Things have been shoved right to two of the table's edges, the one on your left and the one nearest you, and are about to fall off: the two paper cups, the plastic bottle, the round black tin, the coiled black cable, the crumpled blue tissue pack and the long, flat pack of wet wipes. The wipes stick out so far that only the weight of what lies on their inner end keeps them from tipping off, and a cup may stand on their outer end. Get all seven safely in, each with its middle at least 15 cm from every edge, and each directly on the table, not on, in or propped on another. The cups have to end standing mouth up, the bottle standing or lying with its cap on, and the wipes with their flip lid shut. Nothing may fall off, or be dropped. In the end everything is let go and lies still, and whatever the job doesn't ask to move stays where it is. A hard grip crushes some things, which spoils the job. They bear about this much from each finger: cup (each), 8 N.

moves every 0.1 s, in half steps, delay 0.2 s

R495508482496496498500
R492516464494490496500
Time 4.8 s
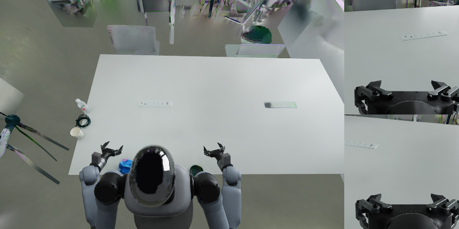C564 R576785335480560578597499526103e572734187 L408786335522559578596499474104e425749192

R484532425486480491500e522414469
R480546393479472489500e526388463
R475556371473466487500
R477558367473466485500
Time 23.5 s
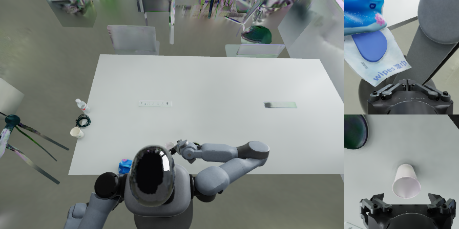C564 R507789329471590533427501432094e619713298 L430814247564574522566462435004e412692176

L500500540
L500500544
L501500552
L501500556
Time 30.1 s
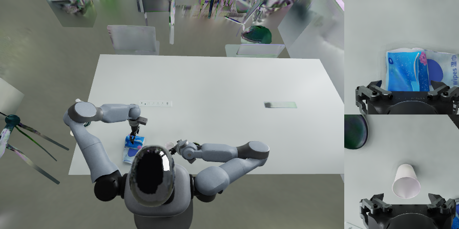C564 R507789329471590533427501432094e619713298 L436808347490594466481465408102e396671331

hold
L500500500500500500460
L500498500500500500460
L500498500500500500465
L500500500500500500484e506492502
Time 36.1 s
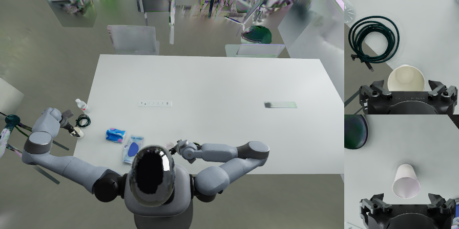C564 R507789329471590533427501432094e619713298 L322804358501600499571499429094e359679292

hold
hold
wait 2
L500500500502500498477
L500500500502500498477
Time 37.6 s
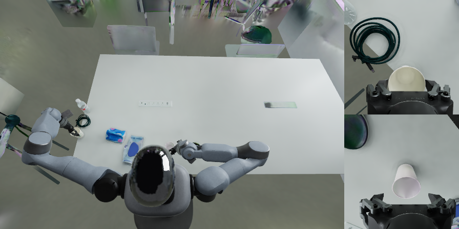C564 R507789329471590533427501432094e619713298 L322804359501600500570499429077e359679292

hold
L500500500500500500491
L500498500500500500491
L500498500500500500493
hold
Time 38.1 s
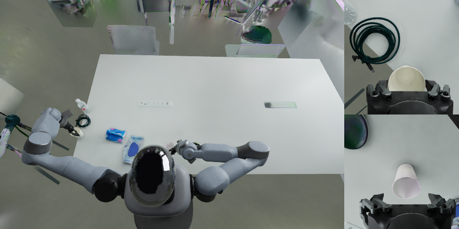C564 R507789329471590533427501432094e619713298 L322804359501600500570499429072e359679291

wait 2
L504482498
L508466496
L547452478500508500500
L584450458500516500500
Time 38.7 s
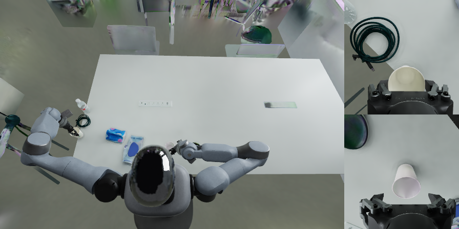C564 R507789329471590533427501432094e619713298 L322801358501600500570499429072e358678289

L627470445502522496500
L641490441502526496500
L643500439502528494500
L633498441502526496500
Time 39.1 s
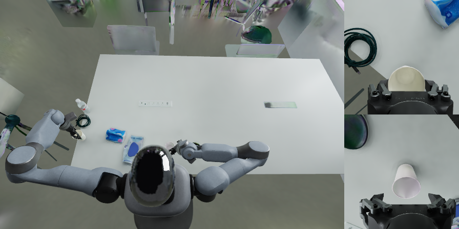C564 R507789329471590533427501432094e619713298 L341794346499600499561500421072e355672271

L607506446500522498500
L594518451500520498500
L556536469500512498500
L527546487
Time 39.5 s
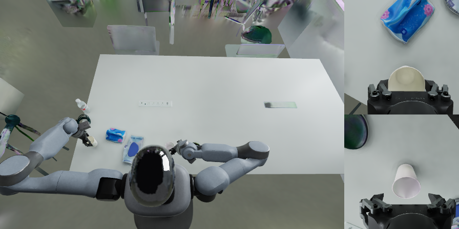C564 R507789329471590533427501432094e619713298 L362796336501600500548500412072e356668263

L506540496
L500526498e499508516
L496510504e503496514
hold
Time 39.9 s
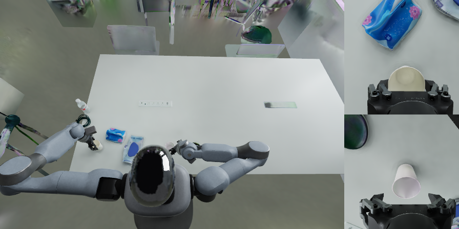C564 R507789329471590533427501432094e619713298 L366803334502600500546499411072e355670263

hold
hold
hold
hold
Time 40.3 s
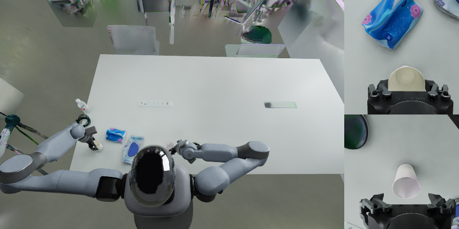C564 R507789329471590533427501432094e619713298 L366804334501600500546499411072e355670265

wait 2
L500498500500500502516
L500498500500500502516
L502482498498500500513
L502464498
L481436517506490498500e524436495
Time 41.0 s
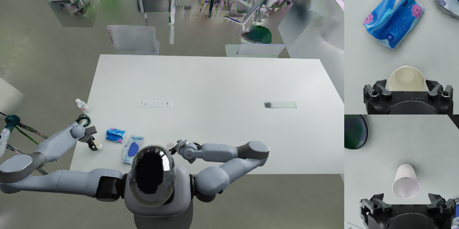C564 R507789329471590533427501432094e619713298 L366802334501600499546499411087e356667265

L463418528510480493500e527432485
L423450554518464493500
L404494571523450489500
L392520572525446485500
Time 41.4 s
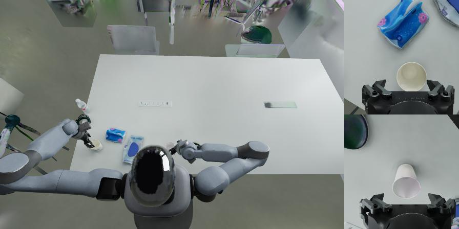C564 R507789329471590533427501432094e619713298 L359790340505600507558502419087e358662263

L388518576525446487500
L388518574525444487500
L390520574525444487500
L388520572525446487500
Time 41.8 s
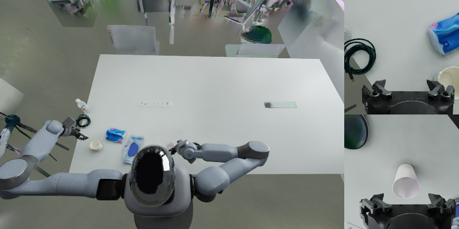C564 R507789329471590533427501432094e619713298 L339794355511596528585506448087e354675260

L392518574525446485500
L405514563521452487500
L421512554517460489500
L446506537512474493500
